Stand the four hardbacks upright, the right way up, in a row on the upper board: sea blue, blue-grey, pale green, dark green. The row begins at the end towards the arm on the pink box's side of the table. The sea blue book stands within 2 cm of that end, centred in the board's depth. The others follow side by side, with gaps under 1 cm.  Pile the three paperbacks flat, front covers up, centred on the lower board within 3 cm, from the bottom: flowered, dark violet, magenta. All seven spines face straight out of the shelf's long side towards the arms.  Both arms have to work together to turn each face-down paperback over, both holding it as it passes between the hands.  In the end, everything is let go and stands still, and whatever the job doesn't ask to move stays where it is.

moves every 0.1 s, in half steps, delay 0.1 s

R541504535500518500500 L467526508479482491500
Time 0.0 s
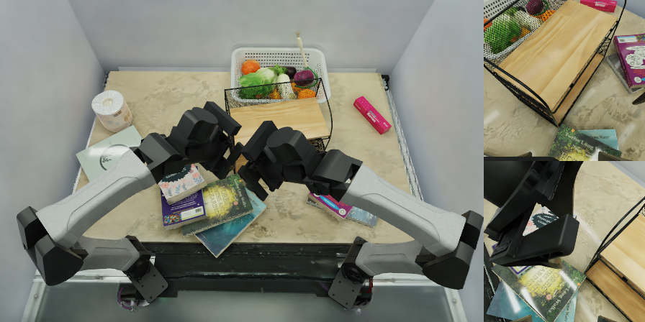C561 R508677339437564543557500583074 L489678352552568552571500429074

R582506570498536500500 L434552517459466481500
R618512590498550498500 L402574519444450475500
R634526584494554497500 L392592504434444472500
R642542567489554493500 L390594492432440470500
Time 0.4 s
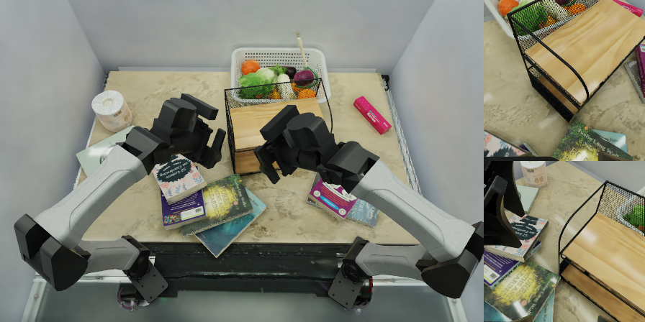C561 R523672354446560560574500567074 L473684359546572552585481451074

R648556556485556492500 L390586490435438468500
R650558539483556494500 L392582488439436467500
R651558527483556496500 L393582485441434465500
R641554512484552498500 L403588482441434461500
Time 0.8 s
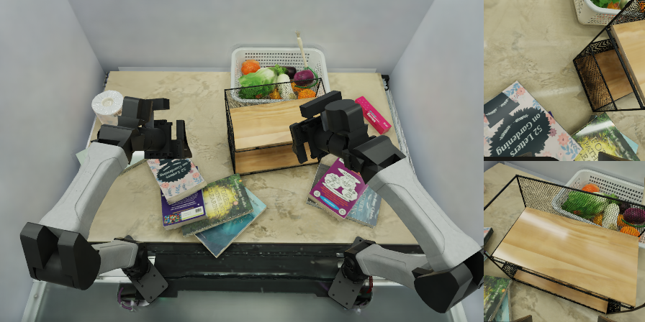C561 R545674364465561572590500543074 L454692361538578549592462488074

R627554502484548498500 L411592481442434459500
R580550492484530500500 L431590479446438454500
R539548487484516500500 L445588479451442450500
R512546484484506500500 L465584482459448445500
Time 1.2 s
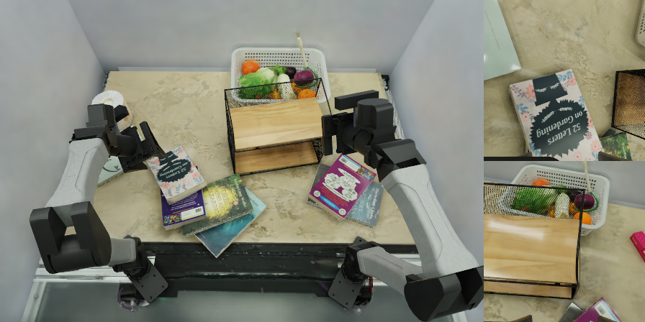C561 R564675367483561577598500522074 L436704361535583544580449531074

R508546483484504500500 L478578485464452442500
R508546485484504500500 L494568485468456442500
R508544485486504500500 L502562484470460441500
R504536487488504502500 L514542482476474455500
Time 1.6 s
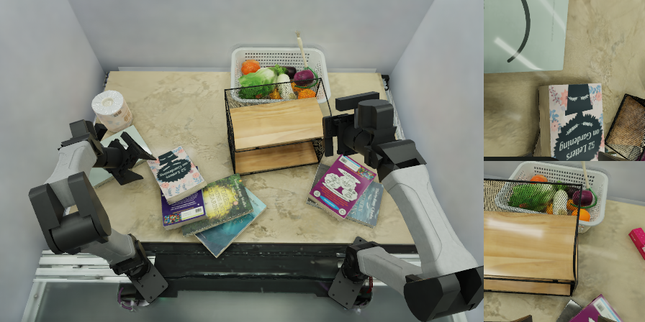C561 R565678366484564575598500521074 L429715362545578544552437559074

R501522494492504501500 L520526481482484468500
R500510498 L520514483490492481500
R500506500 L516514484490494485500
R500506500 L514516480488496487500
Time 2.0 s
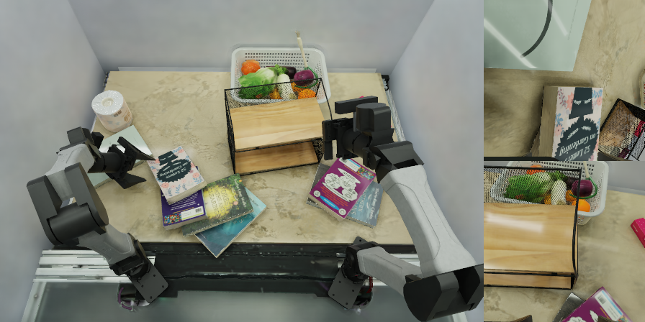C561 R565680365484566574598502519074 L430716362549575544543435562074

R502504500 L512518480489496489500
L510516483489496491500
L507512489491498495500
L503506496
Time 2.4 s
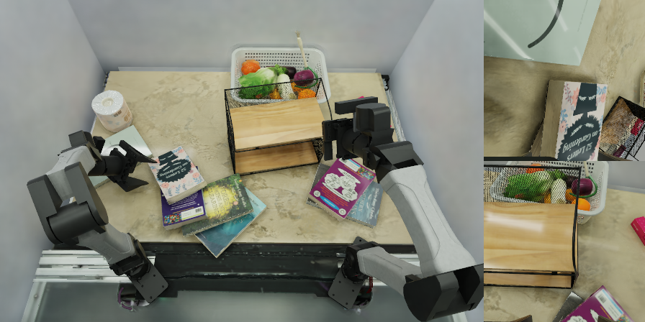C561 R565680364484566574598502519074 L432718360552575542540436565074

hold
hold
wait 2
L514514502500518500500
L529526506500536500500
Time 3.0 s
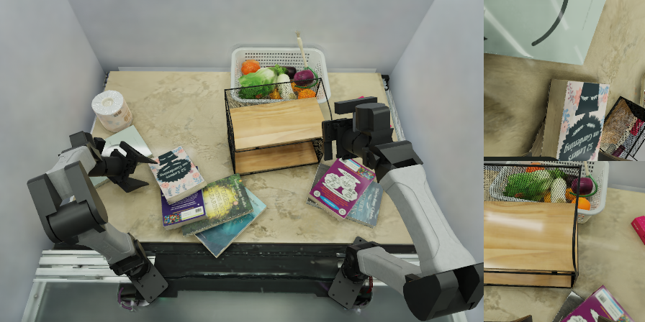C561 R565681365485566573598502519074 L432718359552575541539436567074

L534530514502538502500
L532520526513536504500
L524514533517522506500
L521518538517514506500
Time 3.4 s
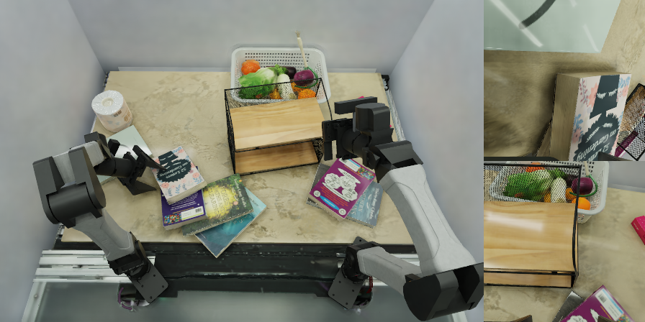C561 R565681364485566573598502519074 L438725358560575528547438563074

L514508530513508504500
L510502517504504501500
L505498511
L504496512504504501500
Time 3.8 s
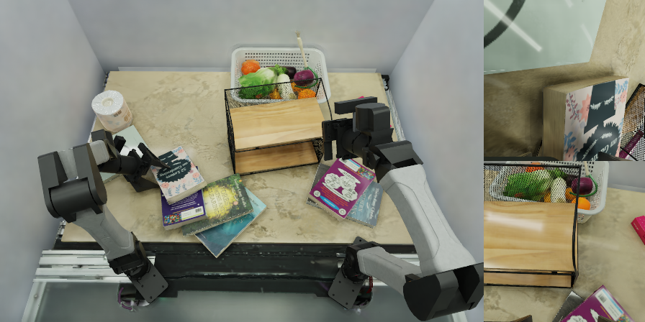C561 R565681365485566573598502519074 L439727360560575529549437560074

L504496512506504503500
L504496514506504503500
L502494512506504503500
L499494510
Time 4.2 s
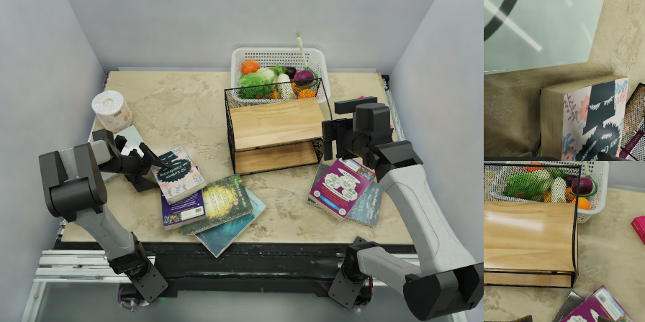C561 R565681365485566573598502519074 L440727361560575529550437559074

L497494510
L497496510
L497496508
L497498504
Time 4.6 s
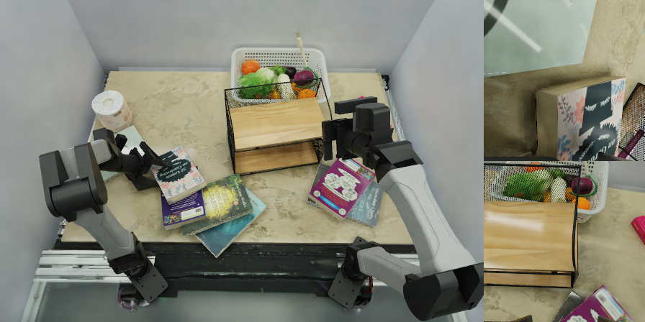C561 R565681365485566573598502519074 L440727361560575530551436558074

hold
hold
hold
R459498511506498530486 L500498500500500498460
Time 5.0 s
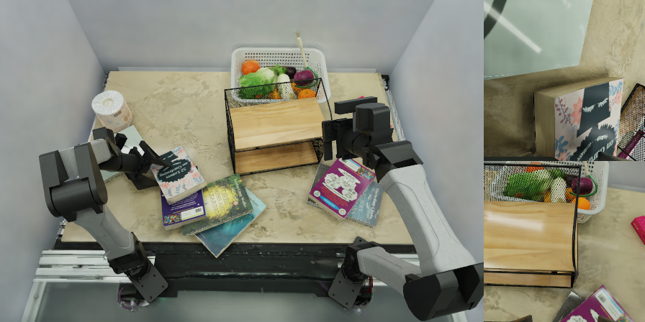C561 R565681365485566573598502519074 L440727362559575530551436558074

R420496522512496559486 L500496500502498498460
R389496516507492584500 L500488500506494487460
R376500494498486595500 L501490490506490481460
R374484474491478600500 L504482483508484471460
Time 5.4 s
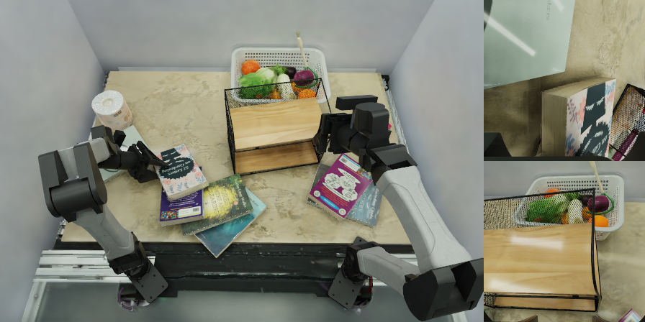C561 R555680371468553579595524522061 L439725365562571535549431554040

R375474455487470601500 L505476477510482465462
R386466430478460600500 L507470475509480459466
R396466408472452596500 L509466477511480456469
R410468382465442587500 L507454475511482458472
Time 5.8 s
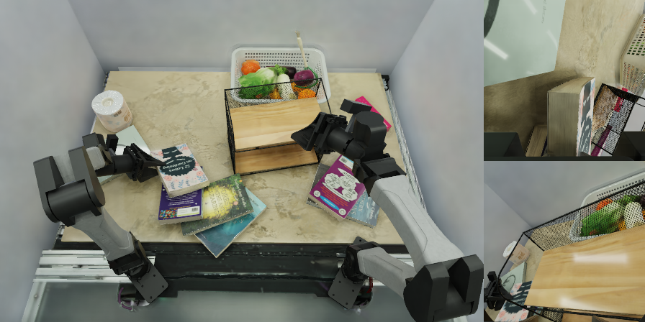C561 R537675369438528573569564534060 L439721366568556547533419549028

R422470363458434580500 L503442475509484459474
R444480342452426567500 L500420472506488467476
R462488325449420557500 L498408468505494473478
R480500331451422541500 L518396463511502476480
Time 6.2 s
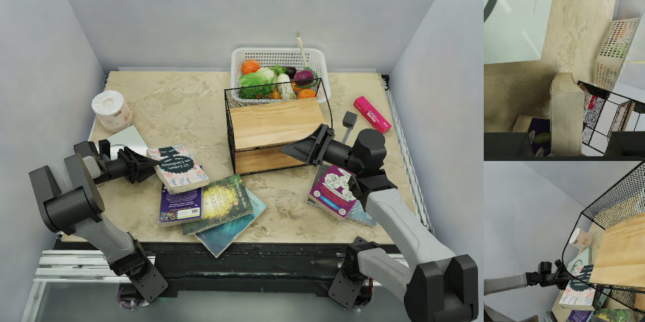C561 R525670350410500545521588542060 L439712362572544554516414549020

R496508341449428527500 L534386469527512478480
R502510389459448513500 L558368462543520476480
R503506429468468504500 L576358450549528472490
R503502461480482501500 L594352428555536473490
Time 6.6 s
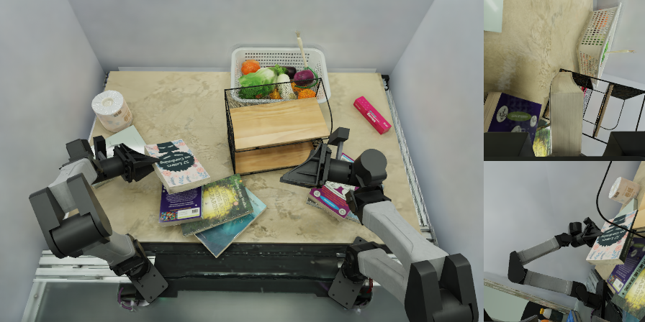C561 R523670334402495520501595531060 L442700360574535557517408535020

R501502474488490502500 L599356409553542473490
R501500480494492501500 L597366405552540483490
R500502484494494501500 L591376408549538490490
R500502488 L595400421539532489490
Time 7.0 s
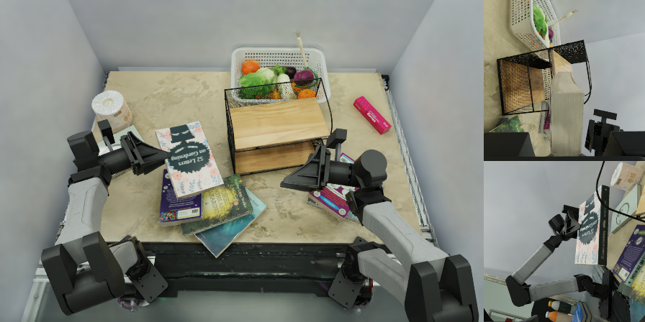C561 R524670331401495516500597526060 L458674351585510551523405481020

R499502492 L599422437528526486490
R499500494 L608466448495524476490
L612498462474522471490
L605530467456520473490
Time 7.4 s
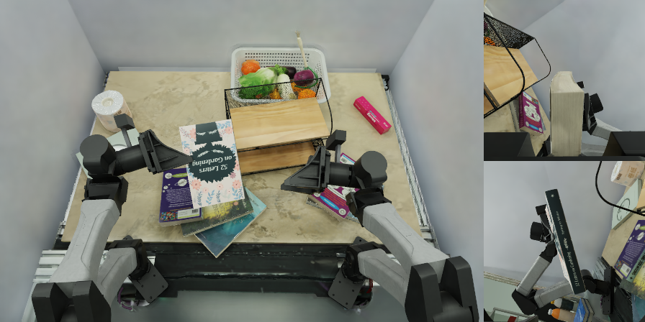C561 R524670330401495515499597524060 L478662339595494530510413452020

L595548470445518479490
L555540487452506488490
L522522501465496492490
L501506510481490494490
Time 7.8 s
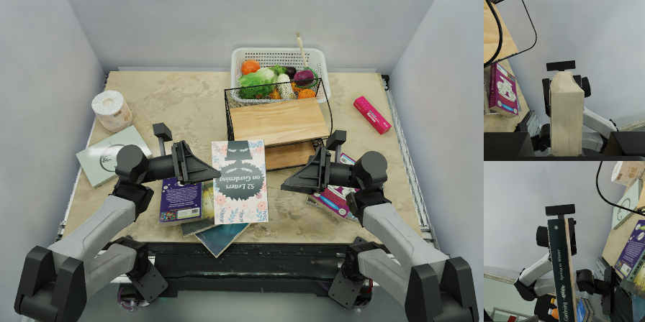C561 R524670330401495515499597524060 L490668334598493520500406467020

L499506506485492496490
L498510502486494498490
L498510500488496498490
L500508498492498499490
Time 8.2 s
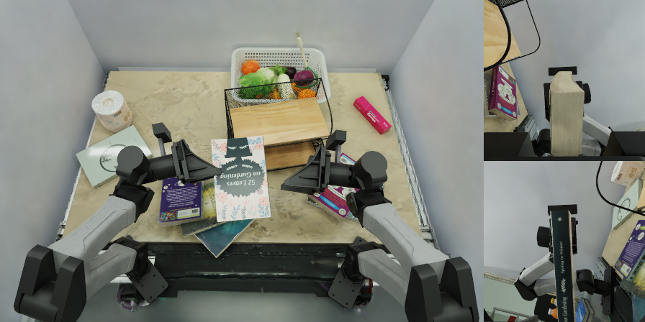C561 R524670330401495515499597524060 L490668335597493523500404471020

hold
hold
hold
hold
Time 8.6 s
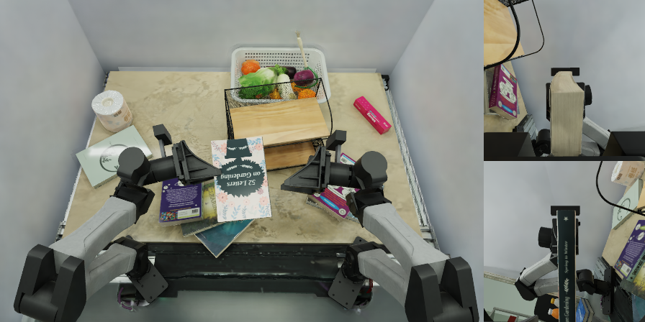C561 R524670330401495515499597524060 L490669335597493524500403474020

hold
hold
hold
hold
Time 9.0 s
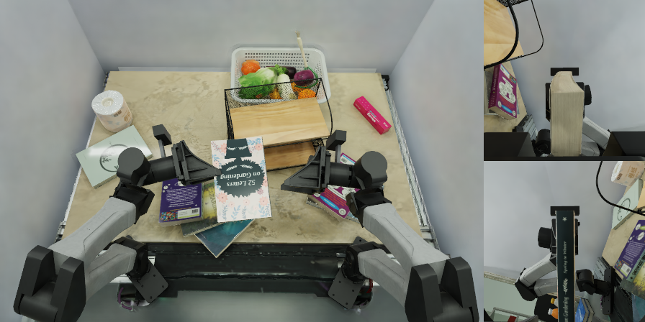C561 R524670330401495515499597524060 L490669335597493524499403474020

R476502499502502502500
R451502496504502503500
R437502500504504503500
R437500514504510503500
R441498526502514502500
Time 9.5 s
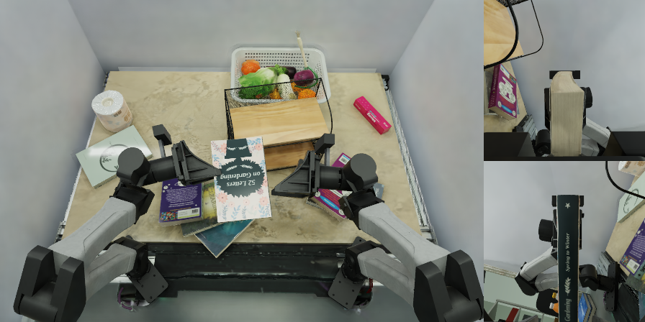C561 R517671326401495510497597525060 L490669335597493524499403474020

R444490531504514501500
R462484531506514503500
R478474531509512505500
R487470528511510505500
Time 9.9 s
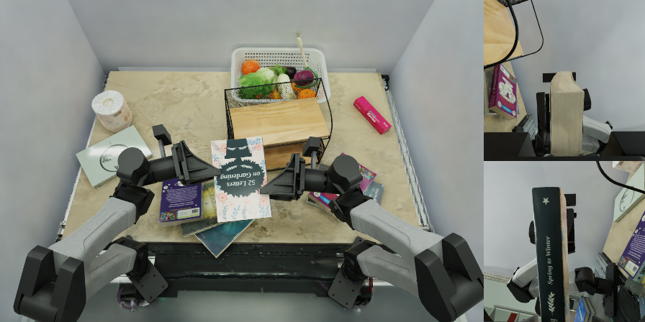C561 R510674327401497513500598522060 L490669335597493524499403474020

R491470521511508505500
R490470519511506505500
R490470517509504505500
R494476513506502503500
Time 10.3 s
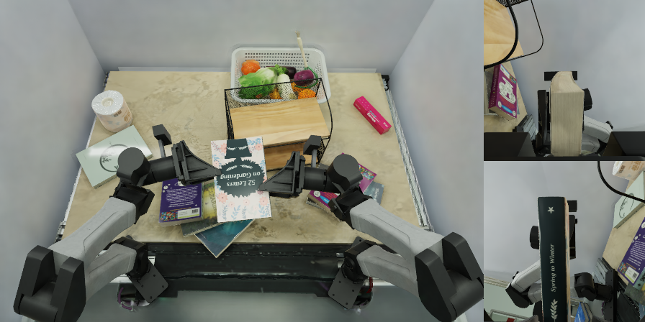C561 R509672328401496515499597524060 L490669335597493524499404474020

R497488506
R498496502
hold
R500498500500500500460
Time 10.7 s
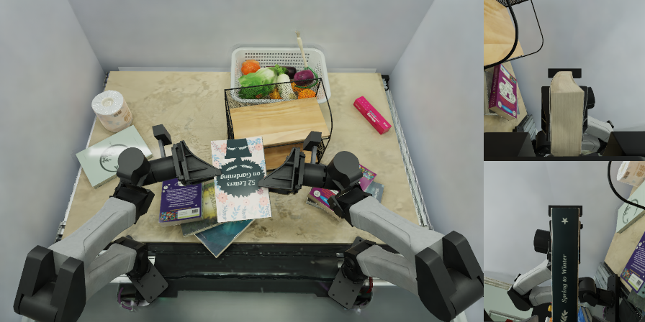C561 R509670330401494516499597526060 L490669335597493524499404474020

R500498500500500500460
R500498500500500502460
R500500500500500500477
R500502500500500500480
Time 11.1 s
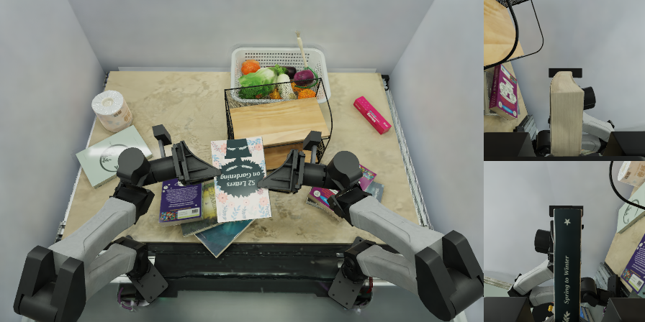C561 R508670330401494516498596527021 L490669335597493525500404473020

R500502500500500500480
R500502500498500500480
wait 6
L479502497498500498540
L459504491496500501540
L433506494498494502536
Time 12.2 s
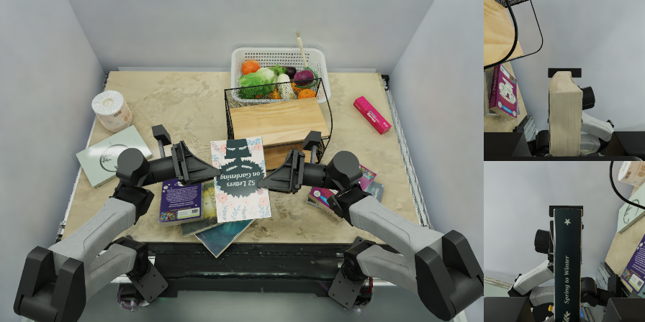C561 R508671330401494516499597526021 L488668335596492525499404473046

R502498498 L420514502501488504514
R494502485492504503490 L433520545505470511500
R489508473484506504490 L450520583512454519500
R478534450460518503490 L452518611524440533500
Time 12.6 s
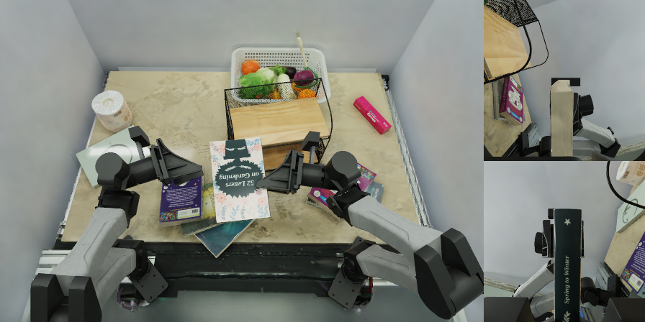C561 R507671329401494516499597525021 L478669338593495535504403476060

R470554439442530503490 L443504636540426547500
R474578455432550503490 L426512632547426565500
R485590490429570499490 L411524624542426577500
R505590540441590495490 L394534602535434588500
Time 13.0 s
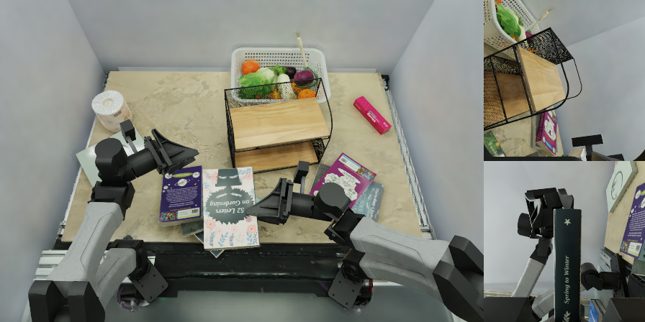C561 R501684312404504526503600496021 L470676355575515564536409479060

R523584572457600493490 L382536586530440595500
R540564596475602495490 L370534559523452602500
R553554600485598496490 L362534540513458605500
R563546599493592495490 L357528516506468608500
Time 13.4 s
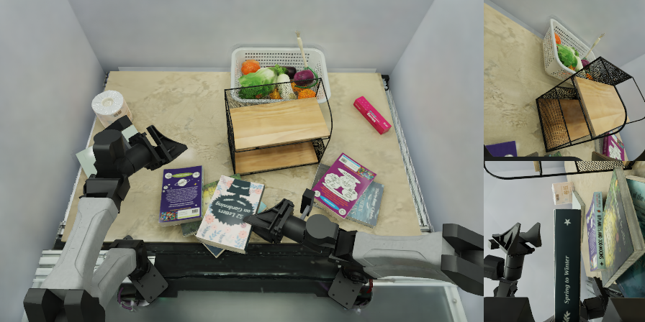C561 R502696317419517557505598479020 L457684361551538578571430488060

R568538592499584494490 L355520500500476609500
R574528587503580496490 L361510485495484603500
R577524581507576495490 L366502477492490598500
R580520574510574497490 L397492485495494573500
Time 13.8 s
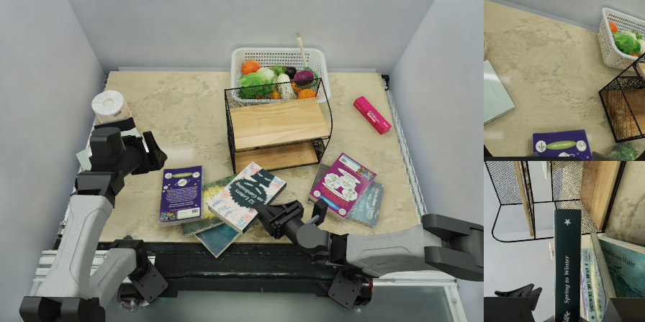C561 R511703331452520586503598479020 L437691357516563576597476500060

R581514568512572496490 L427486495500496550500
R585510564514570496490 L452484502502498532500
R584502560516568498490 L468486502503498520500
R584494556518566502490 L476484505502498514500
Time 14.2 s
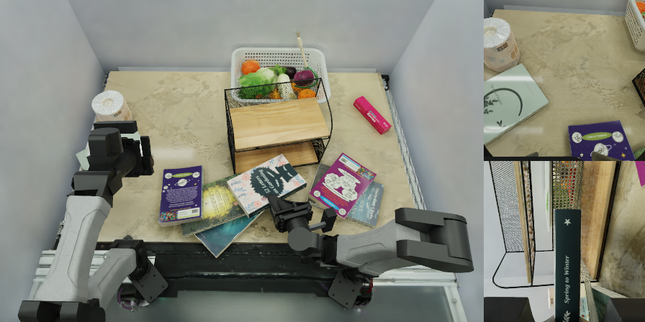C561 R523708340483516597504599485020 L430691355505565576600492500060

R583492554518566502490 L480484505502500512500
R564488540515550504490 L482484504501500510500
R542482527511534507490 L482486504501500510500
R520480516507518509490 L485490506501498508500
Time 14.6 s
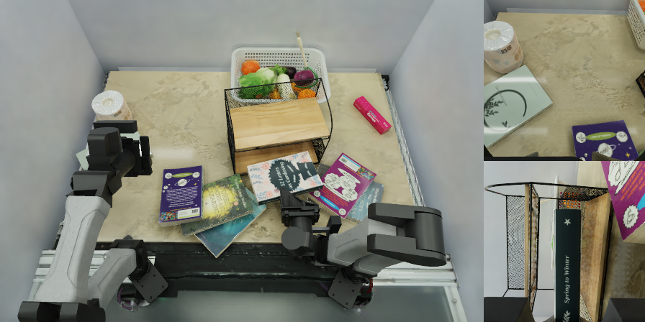C561 R531709345504510599505599490020 L429690355504565576600495499060

R512482513505512509490 L490496503
R507484511503510508490 L494502501
R507490509503510506490
R507490507503508506490
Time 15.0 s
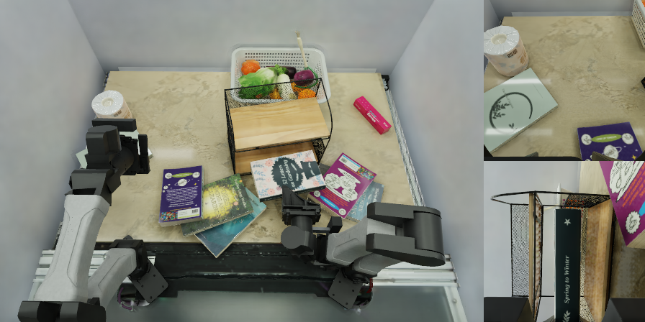C561 R533708345508508599503600492020 L427689356501565576600498500060

R503488506503506508490
R502492504
R500494502
R498498500
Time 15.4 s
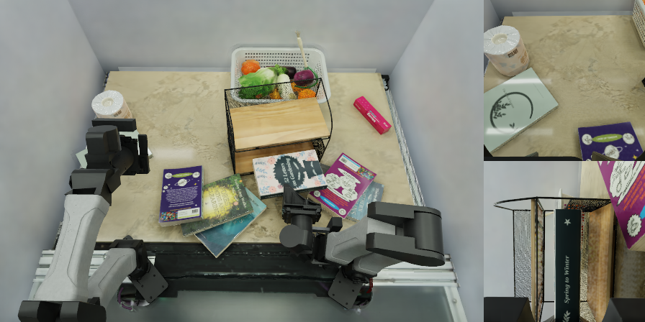C561 R533706346511507599500600493020 L427689356501565576600498500060

hold
hold
hold
hold
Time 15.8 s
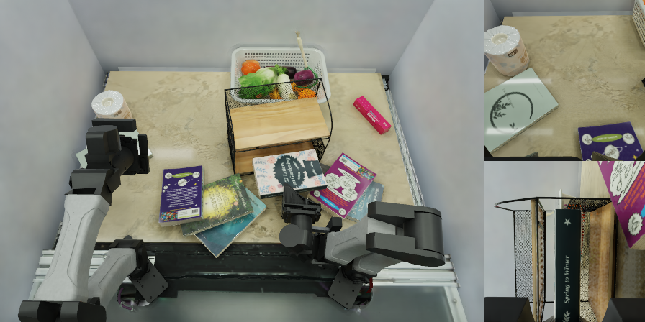C561 R533706346511507599499600493020 L427689356501565576600498500060

R494502535
R487502570
R481524589496494482490
R465540591490484469490
R453532591491478477490
